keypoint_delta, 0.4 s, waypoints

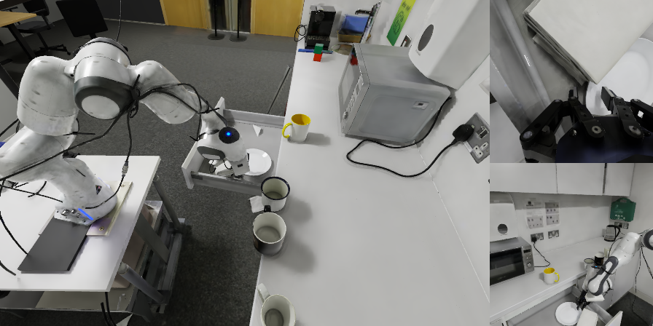R -8 795 670, 14 94 31, 45 -33 83, 43. Camera 629, 0 74 68, 100 0 0

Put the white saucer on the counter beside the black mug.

R507513500524485535485513464
